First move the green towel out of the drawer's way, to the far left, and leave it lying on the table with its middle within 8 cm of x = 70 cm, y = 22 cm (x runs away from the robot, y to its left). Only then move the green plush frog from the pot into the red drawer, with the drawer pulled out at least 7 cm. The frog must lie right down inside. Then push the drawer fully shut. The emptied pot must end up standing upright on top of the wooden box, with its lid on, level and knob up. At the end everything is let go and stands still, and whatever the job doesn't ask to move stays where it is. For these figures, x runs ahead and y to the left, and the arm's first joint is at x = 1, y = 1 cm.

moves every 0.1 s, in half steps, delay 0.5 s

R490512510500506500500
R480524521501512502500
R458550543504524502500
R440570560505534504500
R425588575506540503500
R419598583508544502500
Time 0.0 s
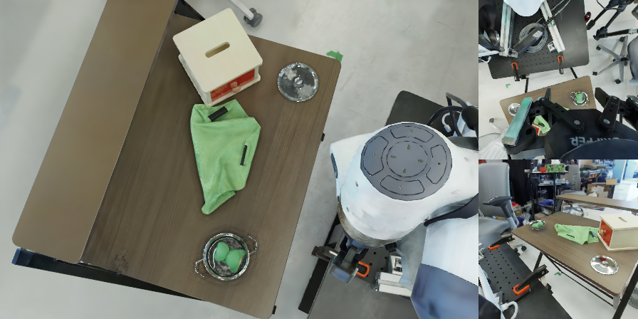C578 R547686259512598487447495415089e651588243

R415600585507546501500
R410596584507546501500
R403592585506546503500
R400592587506546503500
R401594589506546503500
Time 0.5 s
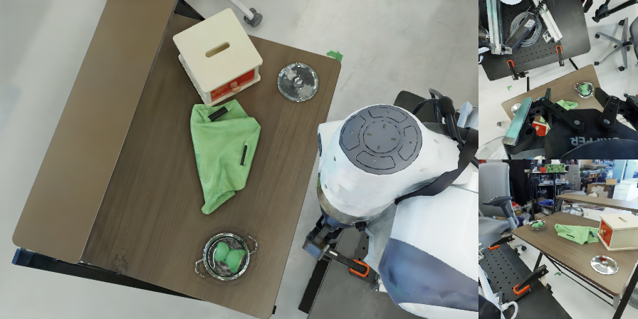C578 R538698268506599488433495426089e642588247

R401594589508548502500
R401596589508548502500
R401596589508548502500
R399598590506546503500
R397598591507546505500
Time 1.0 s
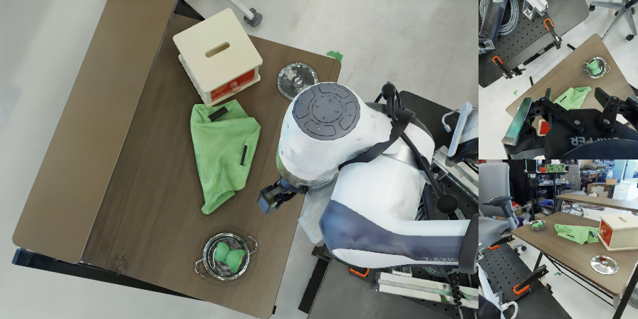C578 R524716283500600491415495448089e622591257

R397600591507546505500
R396600589509546504500
R399598585509546504500
R400594582509544504500
R413578570508536502500
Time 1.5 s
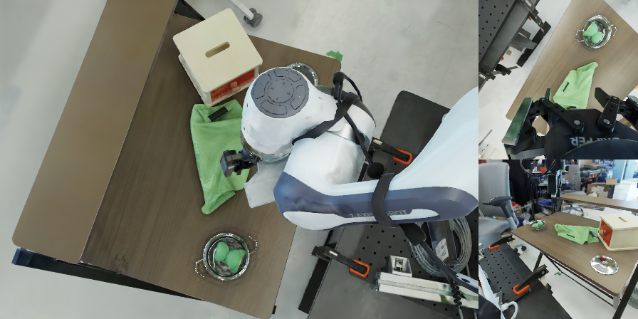C578 R509733299495600495403494475089e604601268

R425562559508530502500
R447538540505518501500
R461518525505512501500
R474504515504506500500
R483498510
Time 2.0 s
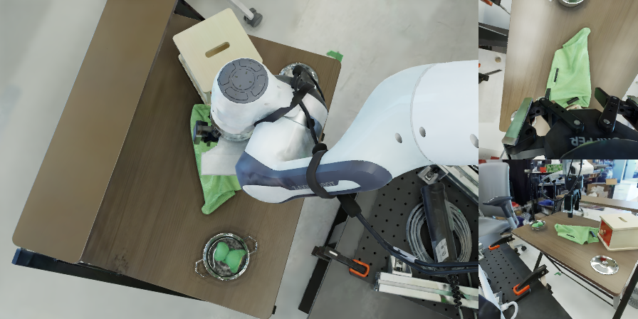C578 R495751313493600500400493503089e588615275

R488496507
R492498507
R494500506
R498500504
R501502502
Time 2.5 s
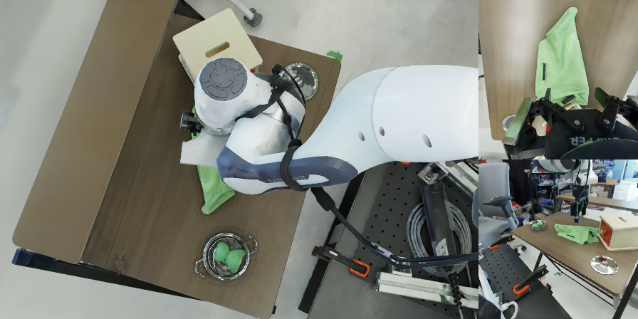C578 R489756317492600502401492510089e582623277

hold
hold
hold
hold
hold
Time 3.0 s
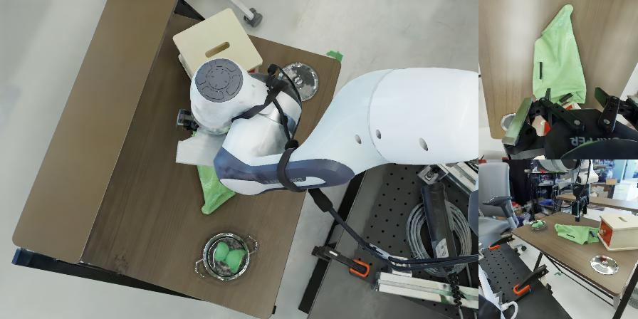C578 R488756318492600504401492511089e582624277

R499516498498500501485
R495534496498500501485
R494552497499500503473
R489560497499500503484
R485556497500500504485
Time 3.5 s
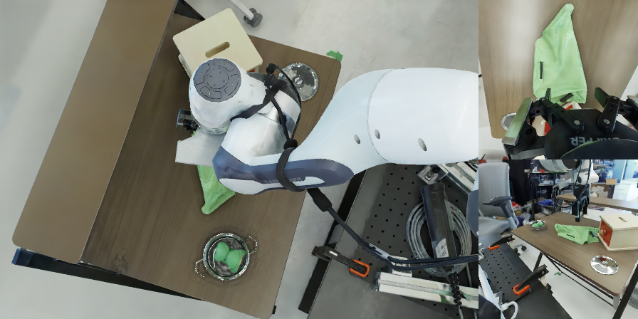C578 R488756318493600504401492511089e581624277

R481546499501500506495
R482536501501500506500
R485528502
R486524503
R488522502
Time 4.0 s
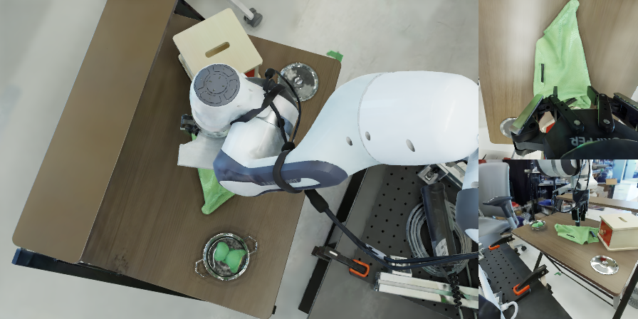C578 R489763317495600503401494511059e579628278

R488522502
R488522502
R488518502
R489512501
R489510501
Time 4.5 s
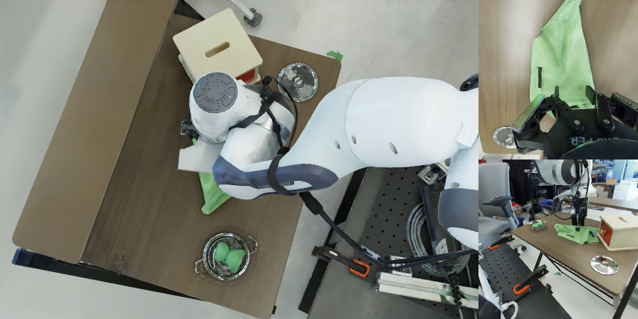C578 R488769317494600503401494510059e577632278

R489510501
R491510500
R491508500
R494508501
R496508500
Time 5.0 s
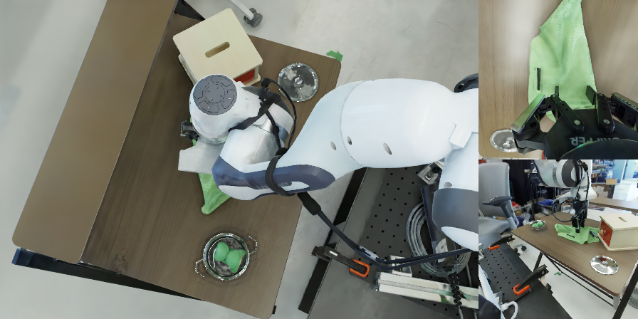C578 R488771317494600503401494510059e576633279

R499508498
R500508500
R500506500
R500506500
R500506500498500501460
R500506500498500501460
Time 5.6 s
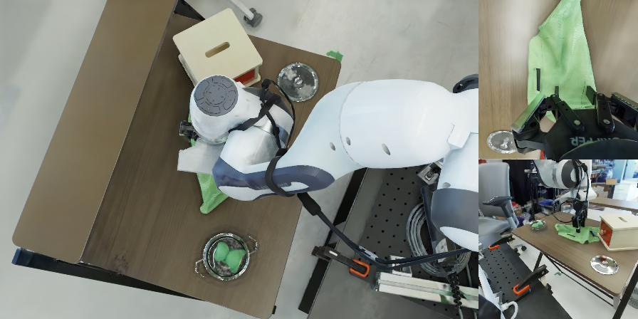C578 R487771317493600504401492510059e576634279

R500506500498500501460
R503508498498500501460
R509512495497500499466
R509510495497500499468
R509508495497500499468
R509508495497500499468
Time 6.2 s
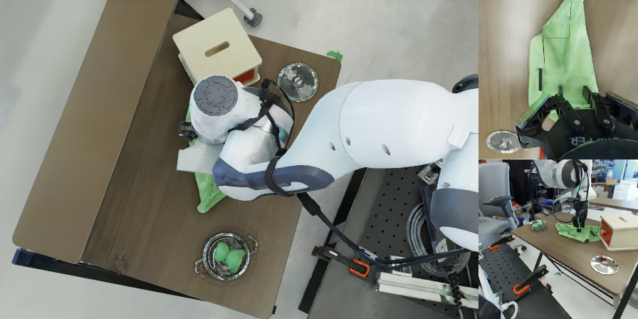C578 R485770318492600504401491510035e576634279

R509508495
R509508495
R509508495
R509506495
R503488489
R496468481
R477462460497506499490
R460456438497508499490
R450456425496510498490
R446462421495512496490
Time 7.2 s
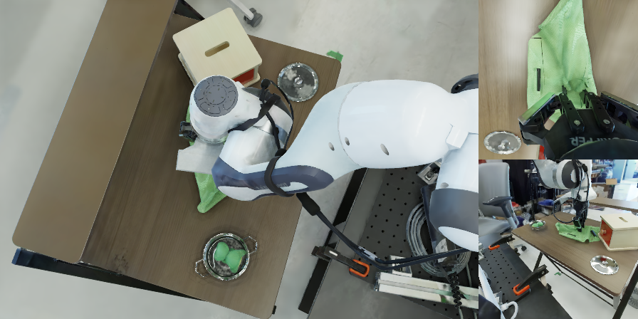C578 R485771318491600504401491510032e575634278

R444470426495514496490
R440478431495516499490
R453486451496512498490
R455492454496512498490
R457492458495512496490
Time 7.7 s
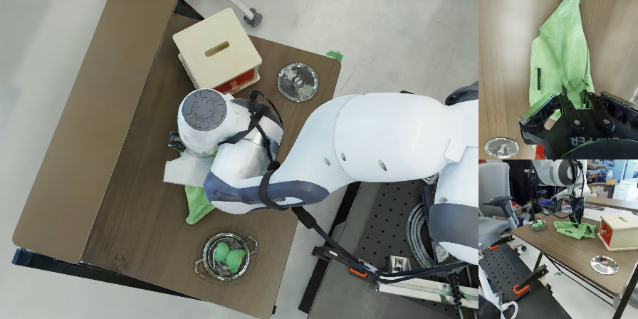C578 R478768308490599504401490514032e574635274

R458490459495512496490
R460488463496510498490
R466488469496508498490
R475488477496506498490
R484494484496506498490
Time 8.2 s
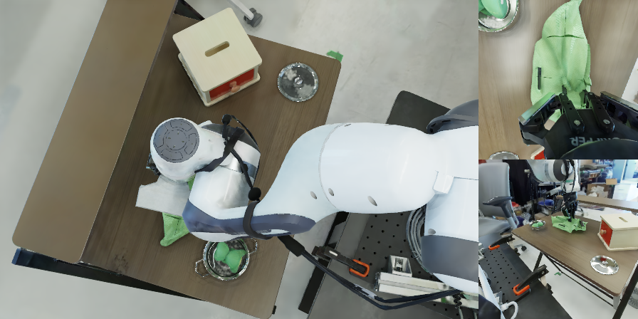C578 R468766296490599504403490521032e571638268

R487496489496506498490
R491500492496504498490
R491500489495504496490
R491500489497504495490
R490500487498504497490
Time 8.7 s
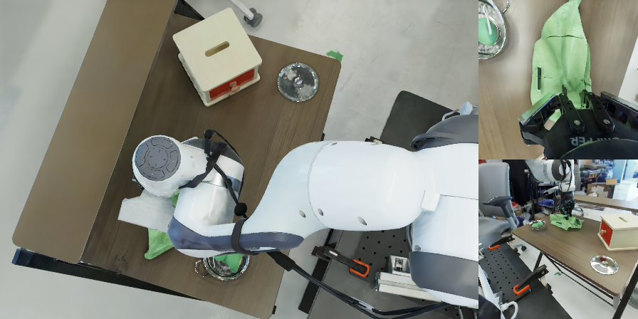C578 R462767290490599503404489525032e568642265

R491496489
R494492494
R498490497
R501488497
R501488497495502496490
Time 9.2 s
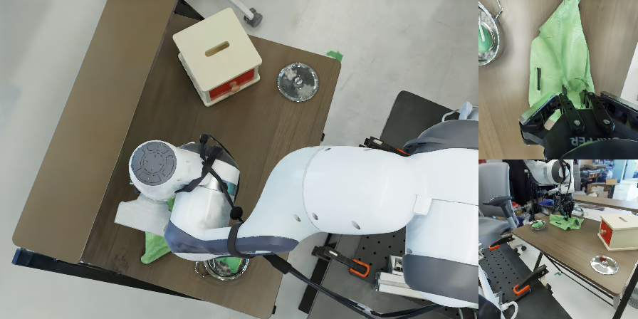C578 R461770288490599503404490526032e567645265

R501488497495502496490
R501490497
R500492500
R500494500
hold
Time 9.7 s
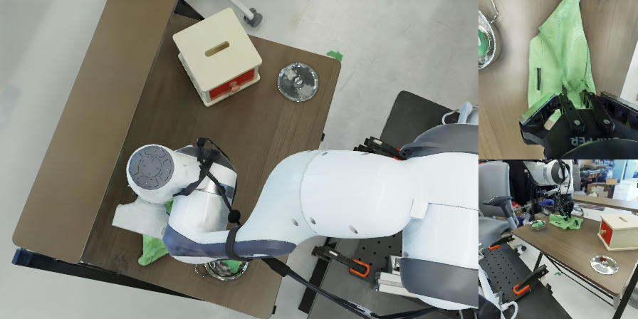C578 R460770288490599503404490527032e567646264

hold
hold
hold
hold
hold
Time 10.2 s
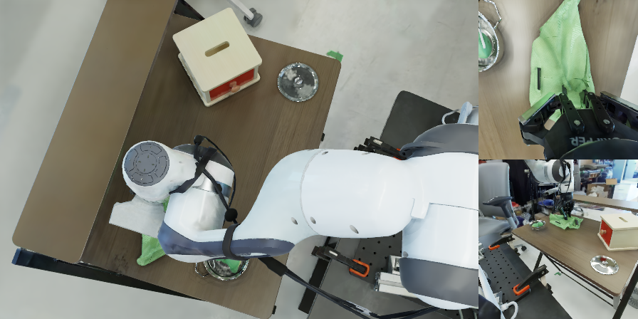C578 R460769288492600502404491528032e567646264

hold
hold
hold
R502500499500500500524
R502500499500500500524
R500500500500500500524
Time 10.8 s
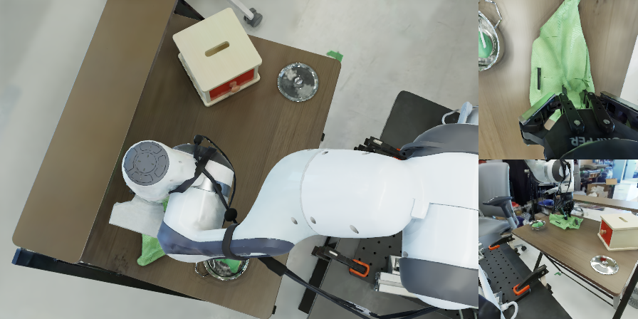C578 R460769288492600502404492527032e567646264

R500500500500500500515
R500500500500500500505
hold
hold
hold
